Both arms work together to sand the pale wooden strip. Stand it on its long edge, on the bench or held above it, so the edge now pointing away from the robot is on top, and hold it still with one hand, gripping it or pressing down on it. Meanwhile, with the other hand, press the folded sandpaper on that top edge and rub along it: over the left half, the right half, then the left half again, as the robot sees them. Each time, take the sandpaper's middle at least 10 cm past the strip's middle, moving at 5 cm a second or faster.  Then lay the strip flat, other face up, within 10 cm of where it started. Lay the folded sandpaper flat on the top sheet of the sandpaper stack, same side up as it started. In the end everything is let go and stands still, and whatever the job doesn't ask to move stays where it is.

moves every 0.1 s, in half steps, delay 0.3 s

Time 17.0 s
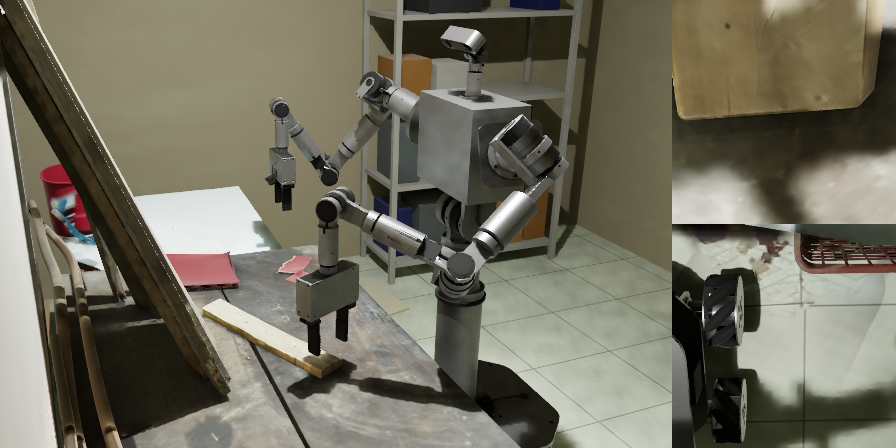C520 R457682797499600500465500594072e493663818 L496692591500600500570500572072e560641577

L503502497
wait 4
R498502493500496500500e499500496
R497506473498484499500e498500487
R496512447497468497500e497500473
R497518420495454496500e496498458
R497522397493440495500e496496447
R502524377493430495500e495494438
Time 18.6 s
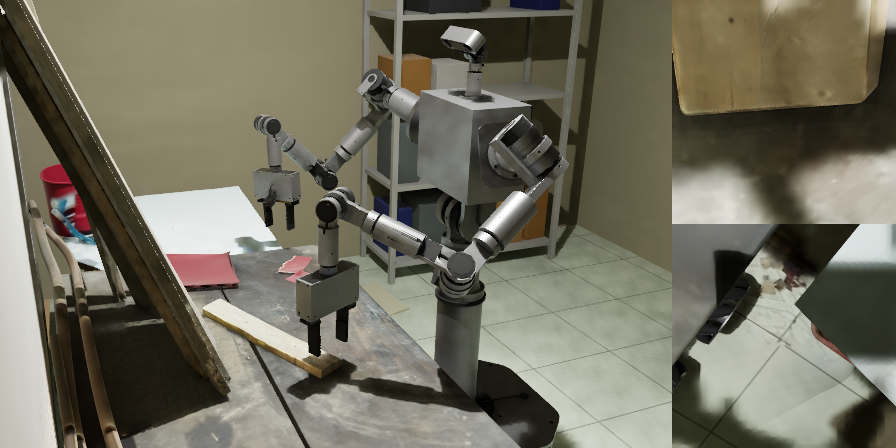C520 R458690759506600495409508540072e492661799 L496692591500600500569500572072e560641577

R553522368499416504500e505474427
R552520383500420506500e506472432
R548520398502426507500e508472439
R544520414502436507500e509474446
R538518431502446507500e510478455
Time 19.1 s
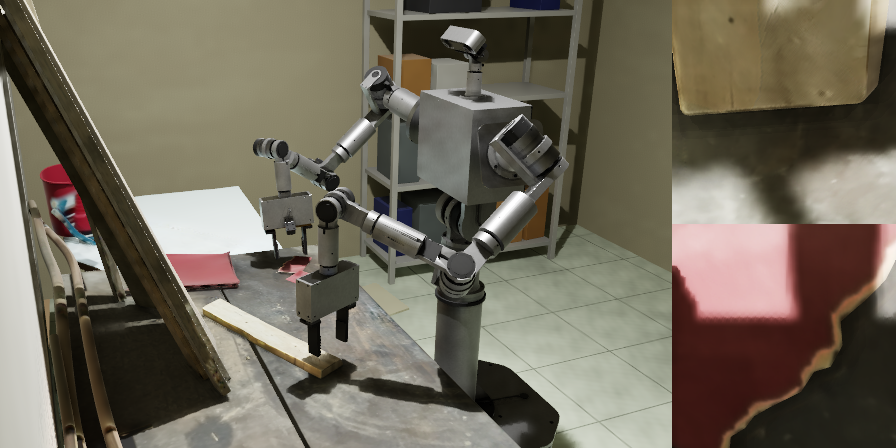C520 R468697725507600496405506468072e493656782 L496692591500600500569500572072e560641577

R529514449504456508500e507480464
R519510465502468505500e505484474
R509506480501482503500e504490484
R505502493e500496494
hold
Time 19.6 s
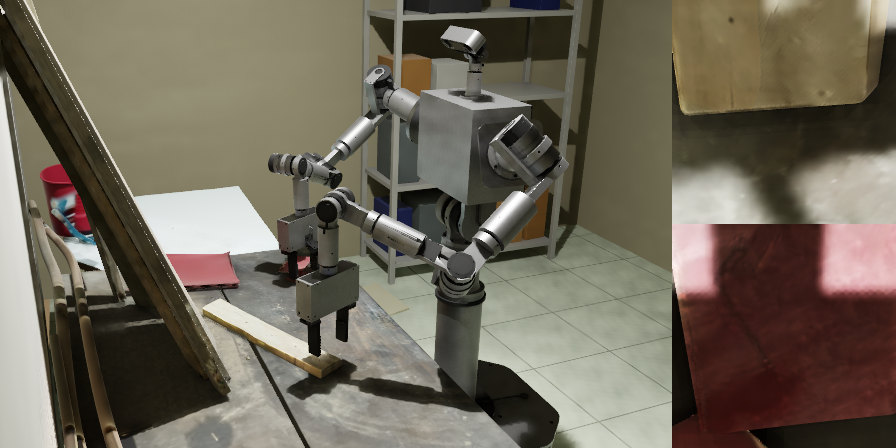C520 R478702705502600501436502423072e495650770 L496692591500600500569500572072e560641577

hold
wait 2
L498518495e504504501
L496550488e512514502
L500558487e514516503
L505532493e508508501
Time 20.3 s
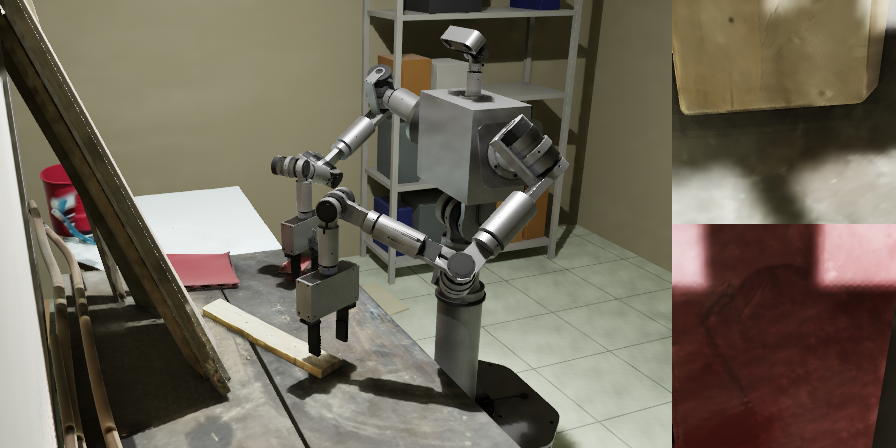C520 R479702705501600501438502422072e495650768 L495693590500600501569500572072e561642577

L503508499
hold
hold
hold
R501500498 L500502500
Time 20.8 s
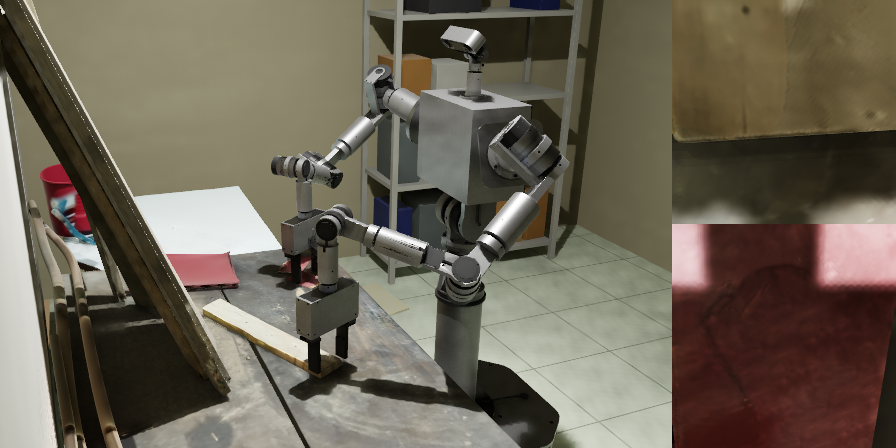C520 R479702705501600501438502422072e495650768 L496700588500600500569500573072e563643576

R501502498 L499502502
R498504499 L499504504
R498504499500502500500 L499504504
L499504502
R501502498 L499504502
R501502498 L499506502
R501504498500502500500 L499506504
L501504504
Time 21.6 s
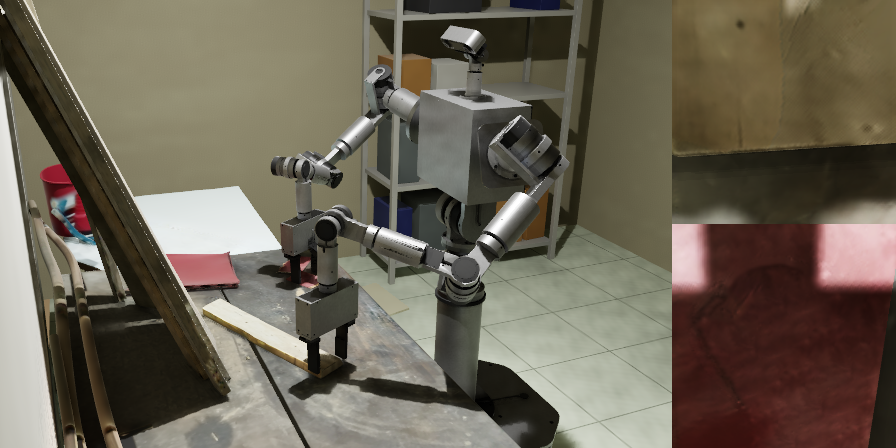C520 R479703704501600501438501422072e495650768 L495701588500600500569500572072e563643577

R500502500 L501504503
R500504500 L502504501
R501504498 L501504503
R500504500 L501504503
L503504503
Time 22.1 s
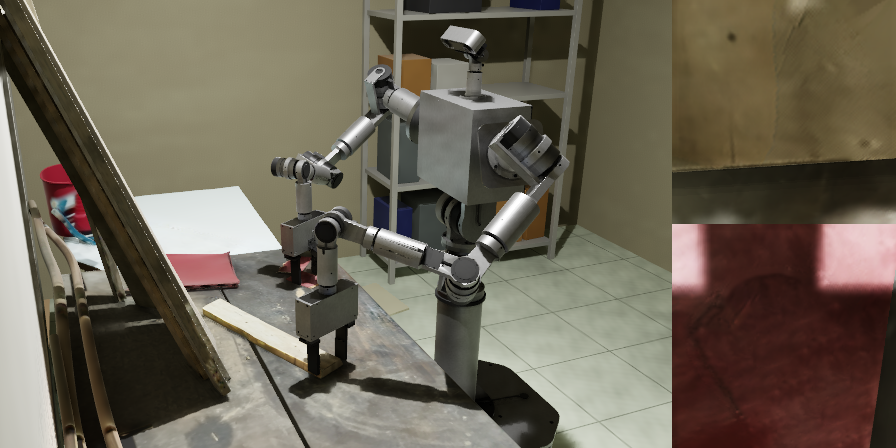C520 R479703704501600501437501422072e496650768 L495702589500600500569500572072e563644577

R500504500 L503504503
R500504500 L501506503
L502504501
L502504501
R498502499 L500504500
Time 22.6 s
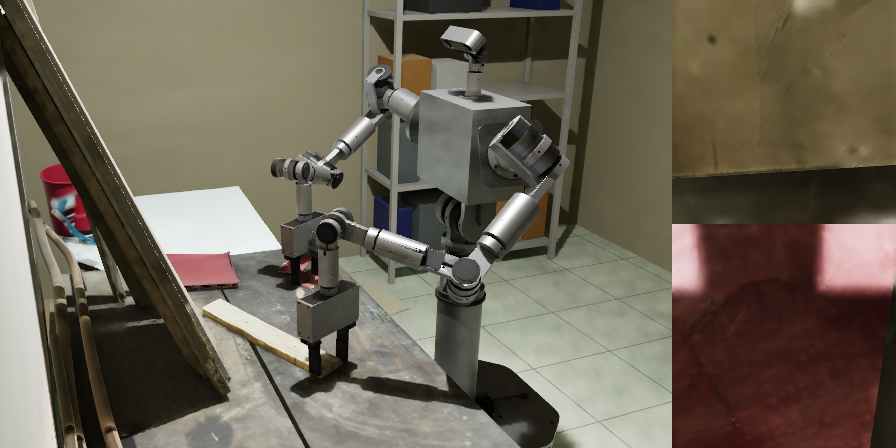C520 R479704704501600501437501422072e496650768 L496703590500600500569500572072e563644577

L500504500
R501502498 L500506500
L500506500
R500502500
hold
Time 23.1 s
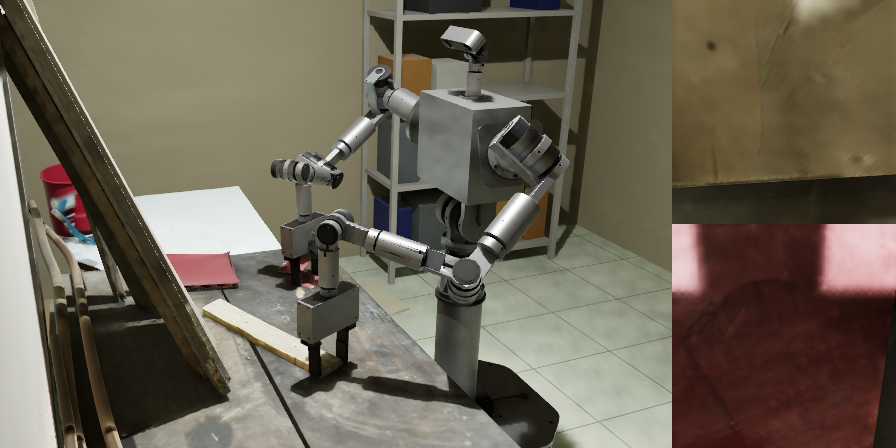C520 R479704704501600501437501422072e496650768 L496704590500600500569500572072e564645577

L500500500
hold
L500498500
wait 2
R502502501
R502504501
R500504500
hold
R500502500
R500504500
hold
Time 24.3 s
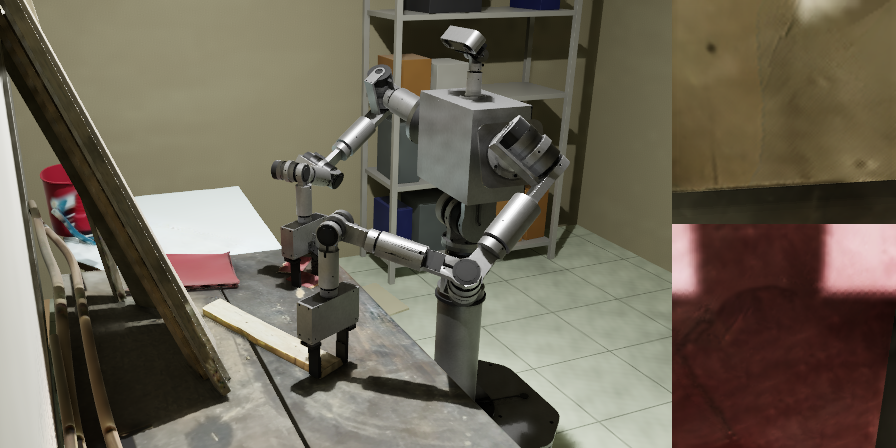C520 R479705704501600501437501423072e496650768 L496704590500600500569500573072e564645577

R500504500
R500500500
R500500500
R500500500
R502498501
hold
R500502500
R497504501
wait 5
R500500500500500500495 L500500500500500500460
R500500500500500500495 L500500500500500500460
R502502501500500500494 L500500500500500500460
R500500500500500500494 L500500500500500500460
R500500500500500500494 L500500500500500500460
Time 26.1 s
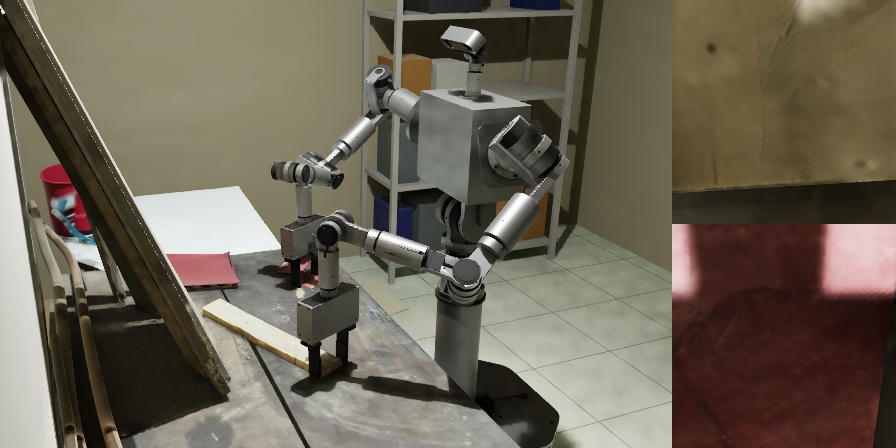C520 R479705703501600500437501423069e496650769 L496704590500600500569500573072e564645577

R500500500500500500494
R500500500500500500494
R500500500500500500494
R500500500500500500494
R500500500500500500494
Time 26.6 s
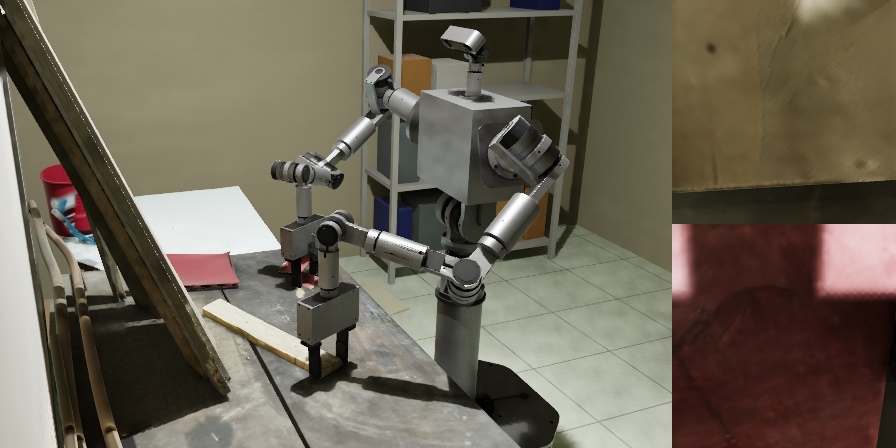C520 R478705703501600500437500422059e496650769 L496704590500600500569500573072e564645577

R500500500500500500495
R500498500490500488495 L502496505500502500490
R500494500479500475507 L505492510498504499490
R501496504479502471500 L505490515499506497490
R499498504479502471500 L506490517499508497490
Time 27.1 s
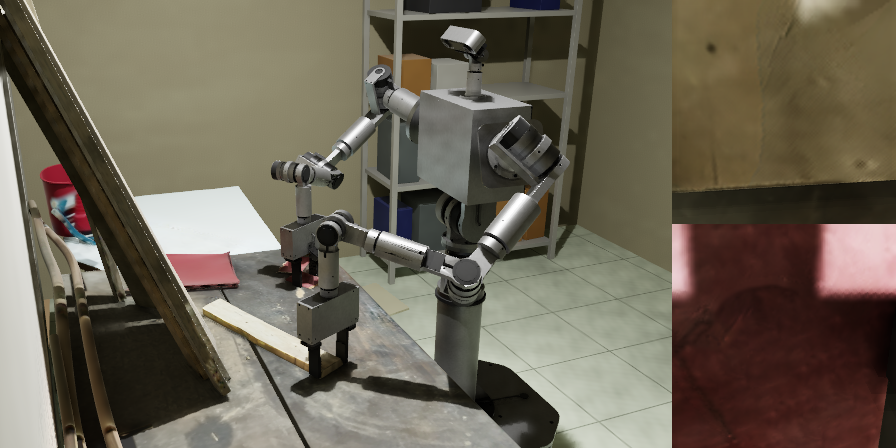C520 R478705703504600497437500422058e495651770 L496704590500600500569500573072e564645578

R497496501477502470500 L506492517497510501490
R497496503476502472500 L508496520494510504490
R497496503476500472500 L510494521490510511490
R497498503479500471500 L509492522485510518490
R498488499487506483500 L511494523482512519490
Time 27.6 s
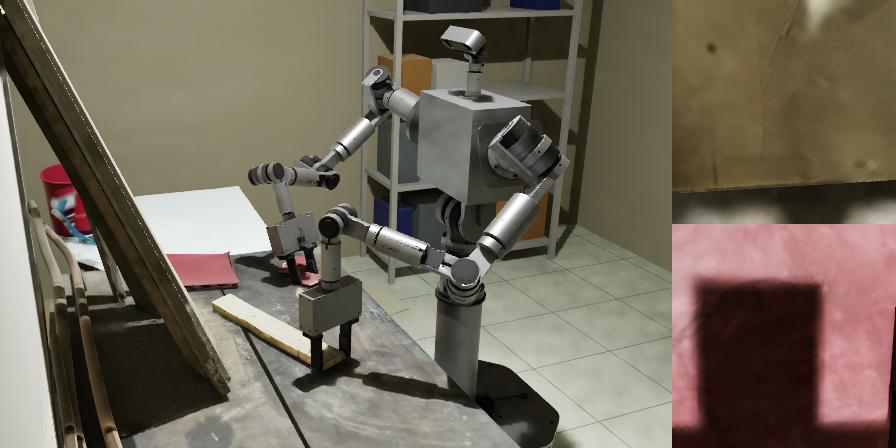C520 R479704703528594478437501422058e493654778 L497702594500600498573502568072e564645578

R498480495496510494500 L513494524482512521490
R499486496498506499500 L509496516489508513490
R499484496498508499500 L509496516489508513490
R498478493498510499500 L508492520484510520490
R498484493498506499500 L508496518488508515490
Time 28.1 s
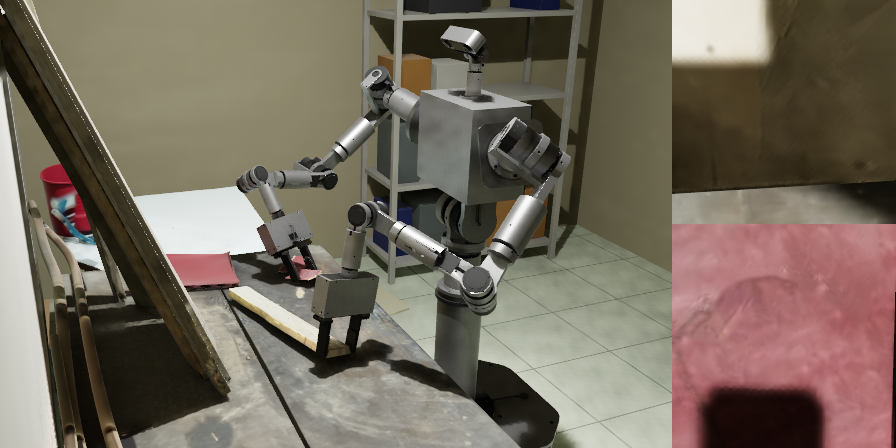C520 R478702703541584465434501425058e491655782 L500700599484597484577523560072e570650578

R500484494498508499500 L509496516488508515490
R500478494497512497500 L510490521484508522490
R499482496496508499500 L510494519487506517490
R498484495498508499500 L508494518489508517490
R498480493499512497500 L508490520485508522490
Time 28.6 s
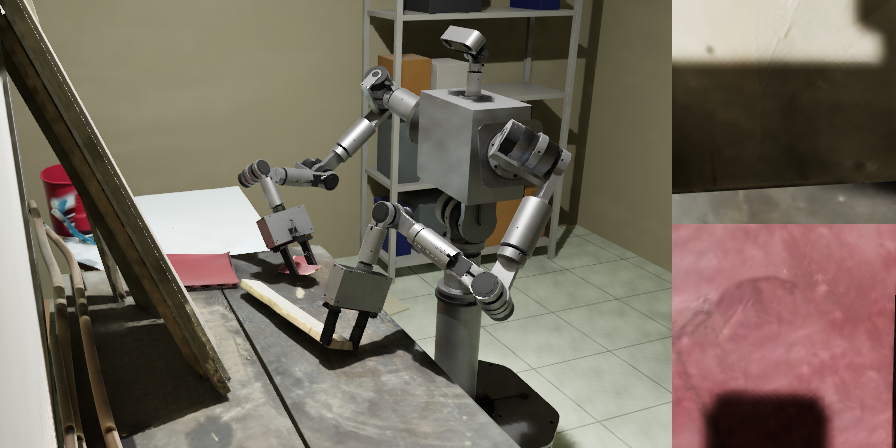C520 R478696702538583460427501431058e493656782 L502697604464589472574545550072e577653578

R500482494498510499500 L509496516487506517490e526522516
R500482494496510499500 L508494518487506519490e529524519
R498478493497512497500 L511492523483506524490
R498484495498508499500 L508496518487506517490
R498484495498510499500 L507496515487504517490
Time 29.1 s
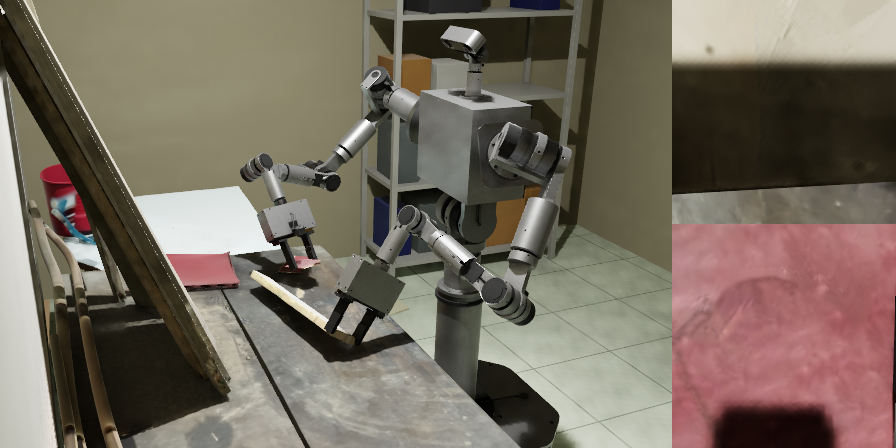C520 R478692700536582455421501438058e494657783 L503695608447577465567563539072e583657580

R500480494497514497500 L508490518484504522490e529520519
R500484494496510499500 L509494516487504517490e527520520
R499486496498508499500 L507496515489502517490
R499484496499510497500 L505492515486502520490
R498484495498510499500 L506494513487502517490
